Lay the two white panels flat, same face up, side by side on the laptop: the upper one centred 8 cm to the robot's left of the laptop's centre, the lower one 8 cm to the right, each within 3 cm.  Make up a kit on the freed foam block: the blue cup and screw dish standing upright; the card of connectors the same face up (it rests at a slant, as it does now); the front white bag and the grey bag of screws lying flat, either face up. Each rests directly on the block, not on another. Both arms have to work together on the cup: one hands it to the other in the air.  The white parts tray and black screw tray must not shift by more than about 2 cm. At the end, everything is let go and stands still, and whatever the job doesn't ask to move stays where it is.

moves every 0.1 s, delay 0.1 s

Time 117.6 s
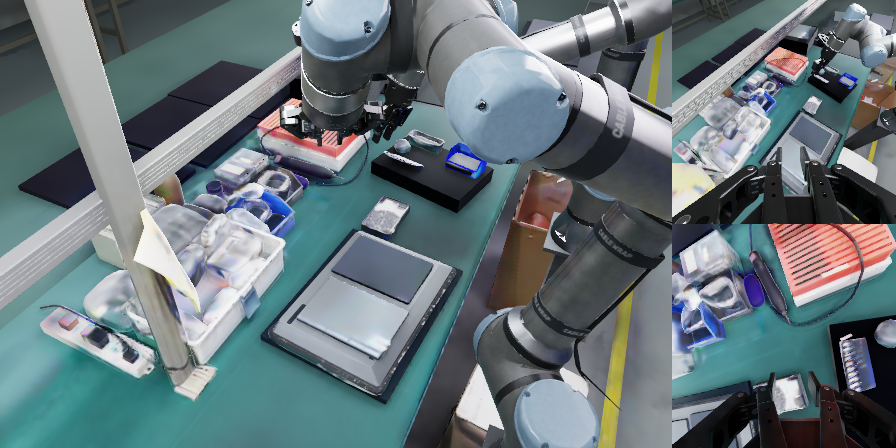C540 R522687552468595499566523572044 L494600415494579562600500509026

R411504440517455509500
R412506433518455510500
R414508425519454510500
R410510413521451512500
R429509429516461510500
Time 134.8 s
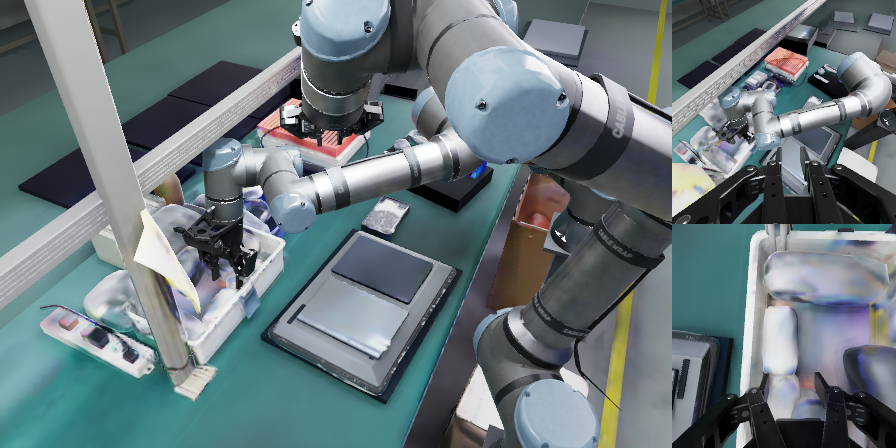C540 R435715449493598481408501540059 L494600415494579562600500509026

R502500496
R502500497
R502500497
R501501498
R501502498
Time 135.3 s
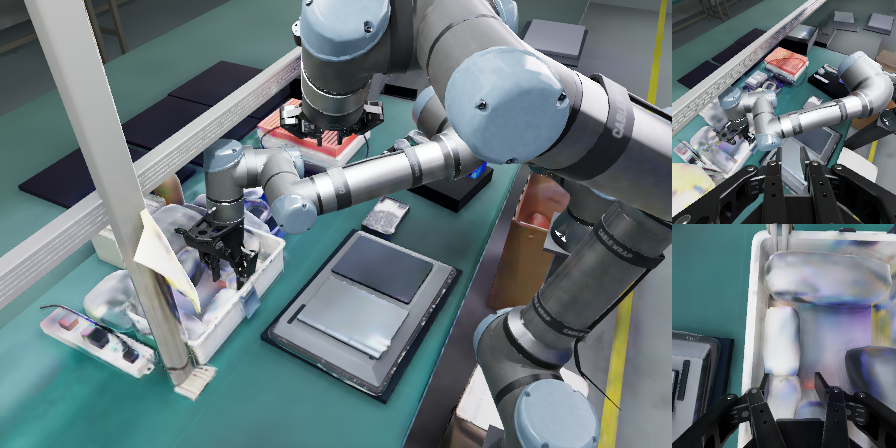C540 R436715448492598481408501540059 L494600415494579562600500509026

R501503498
R501503498
R501504498
R500500500
hold
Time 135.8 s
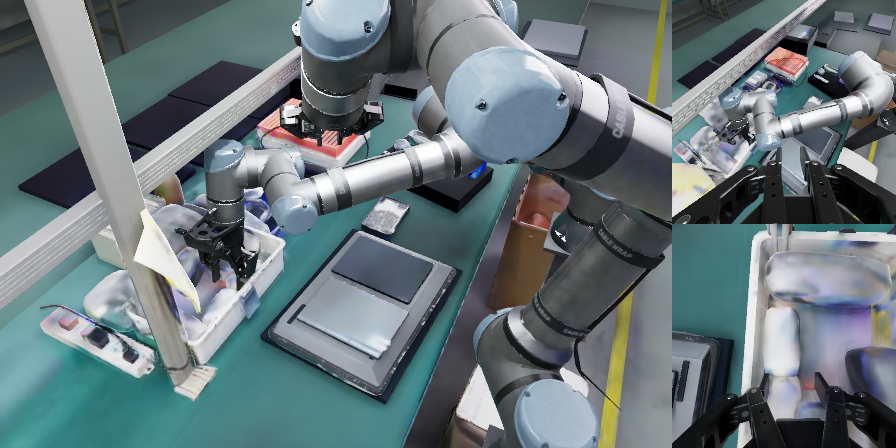C540 R435716448492598481408500540059 L494600415494579562600500509026

R500499500
hold
hold
hold
hold
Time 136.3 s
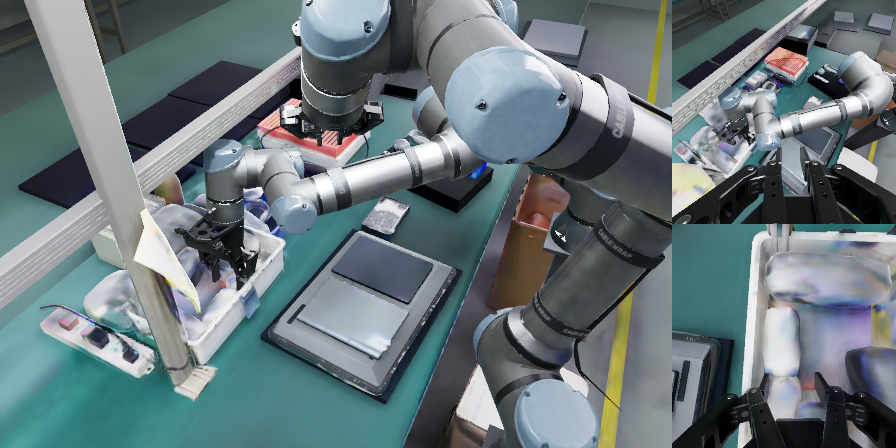C540 R435715448492598481408501540059 L494600415494579562600500509026

R501493500498500501500
R501486499496500503500
R502477500490501505500
R502468500484502508500
R506471499485502508500
R511476499487502507500
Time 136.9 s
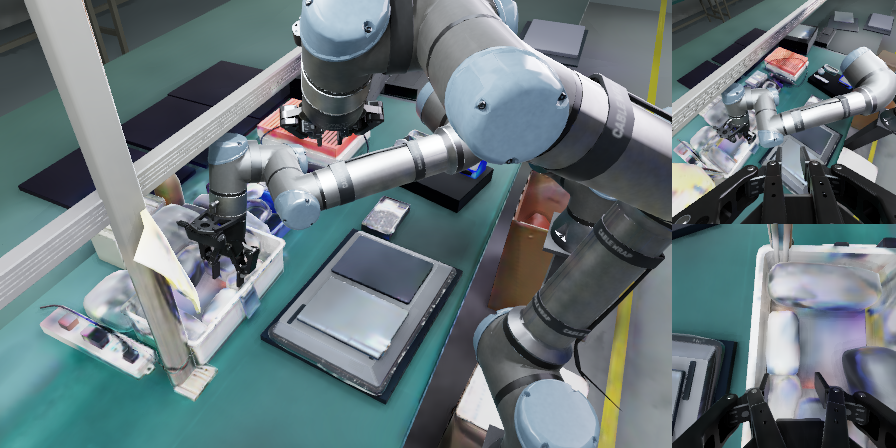C540 R436712448489596474409500541059 L494600415494579562600500509026

R516484499491502505500
R519490498494502503500
R521493498496502502500
R522495498498502501500
R523496497
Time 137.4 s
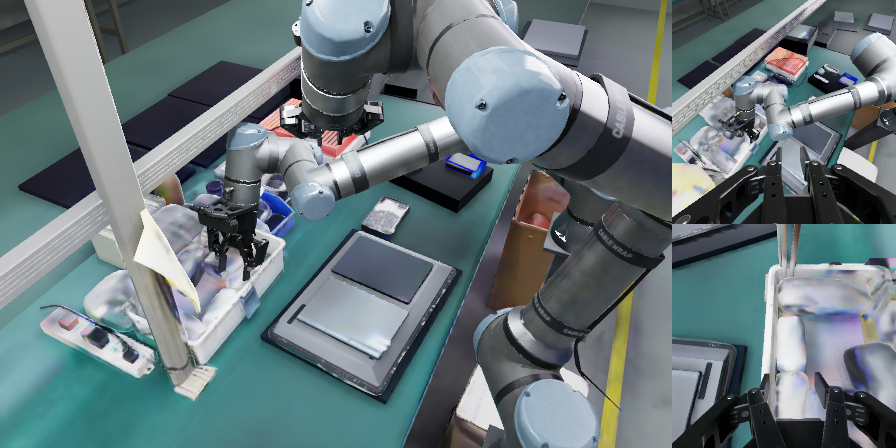C540 R440708448484593466410500543059 L494600415494579562600500509026

R523496496499502501500
R523497496
R523497496498502501500
R523497497
R523497497
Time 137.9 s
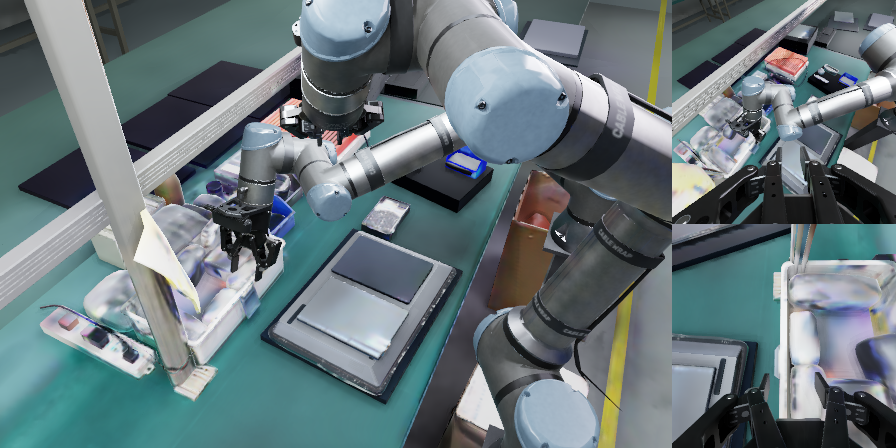C540 R447708448483592465410500544059 L494600415494579562600500509026

R522498496499502501500
R521499496
R516504496501501500500
R512509496502501499500
R508513496504501498500
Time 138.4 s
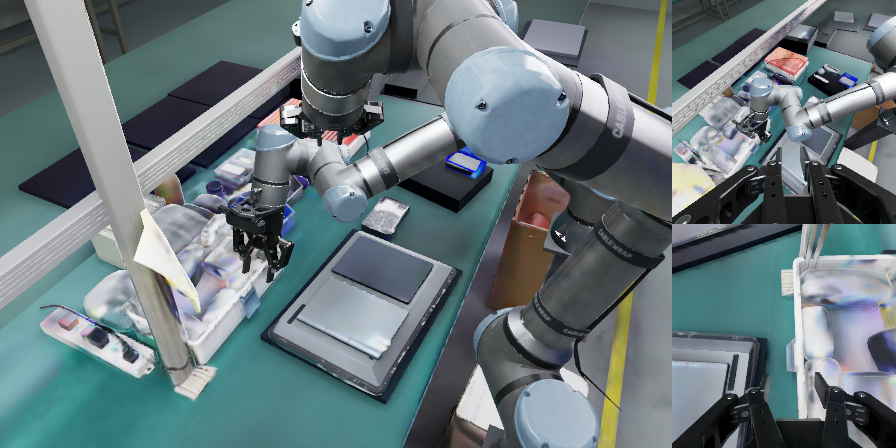C540 R453708447482592465411500546059 L494600415494579562600500509026

R506515496505500498500
R504516496505500498500
R504518497505500497500
R502514498504500498500
R501511498
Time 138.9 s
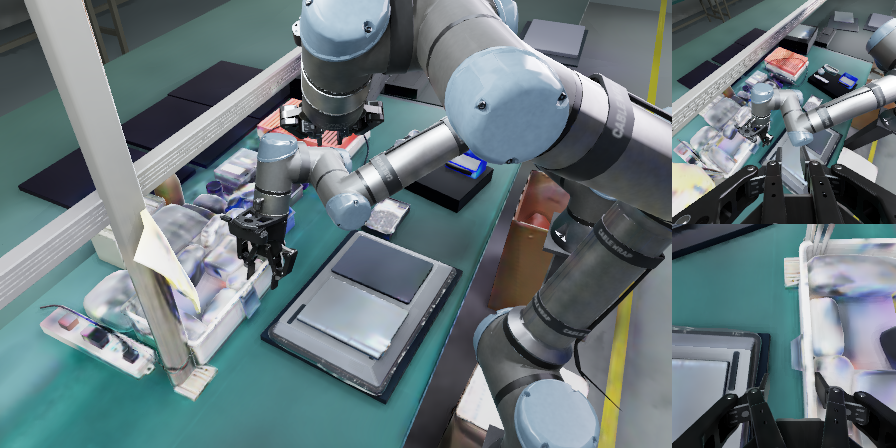C540 R455713446484594470411500546059 L494600415494579562600500509026

R499507499
R497504500
R495502502
R492500503
R492499504
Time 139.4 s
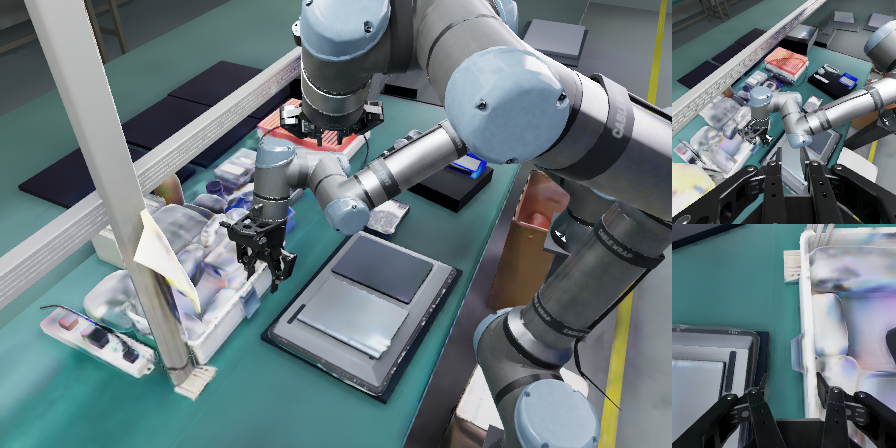C540 R454715446485595471411500546059 L494600415494579562600500509026

R492499504
R494499503
R496499502
R498495501
R499490500499500501500
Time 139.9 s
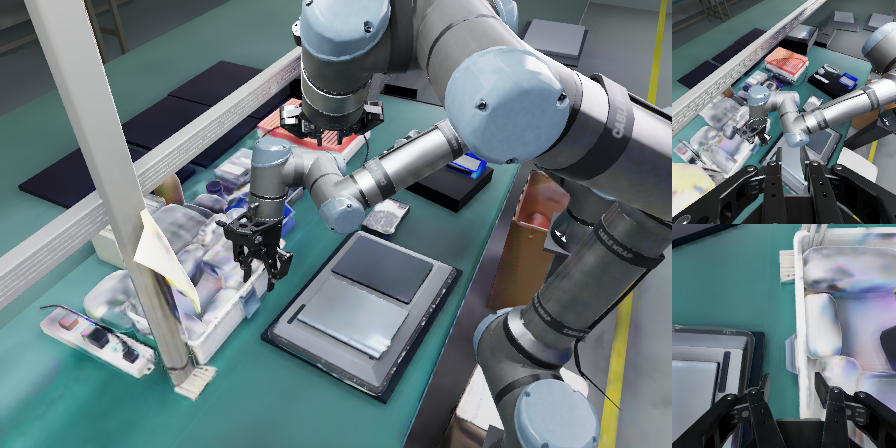C540 R452715447485595472411500546059 L494600415494579562600500509026

R499481500496500502500
R498471499493500504500
R493472500493499504500
R489478501494498503500
R485485502496497502500
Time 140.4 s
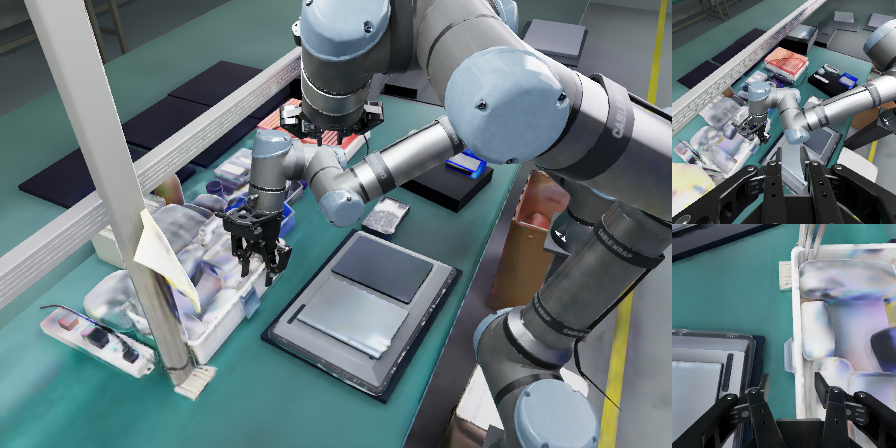C540 R452711447483593468411500546059 L494600415494579562600500509026

R482490502497497502500
R485496502
R485498501
R486499501499498500500
R486500501
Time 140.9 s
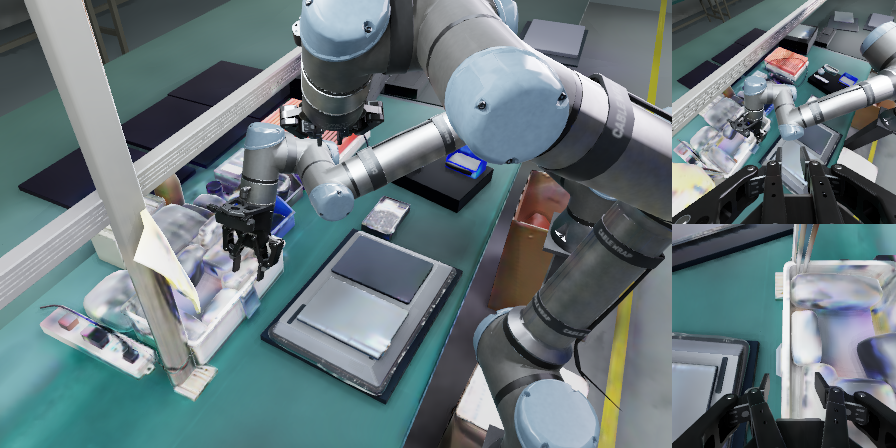C540 R447708448483592465410500544059 L494600415494579562600500509026

R487500501500498500500
R488500501
R489500501500498500500
R489500501
R492500501
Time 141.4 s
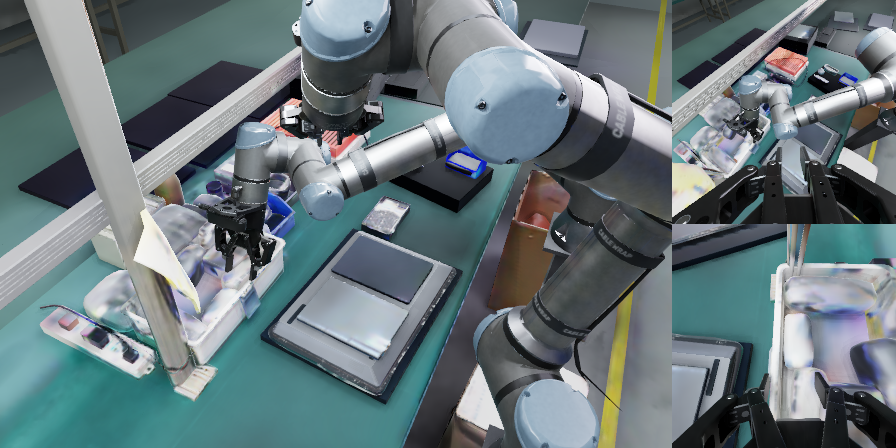C540 R443708448483592464409500542059 L494600415494579562600500509026

R492499501499498500500
R493499501
R493499501
R494499500
R494500500
